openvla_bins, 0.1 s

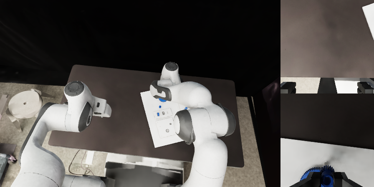R 163 -24 1276, -2 44 90, 94 -30 16, 15. L -235 102 925, -1 43 90, 99 10 -4, 78. Camera 1189, 1 -44 -90

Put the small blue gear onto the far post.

127 128 128 128 128 128 0 128 128 128 128 128 128 255
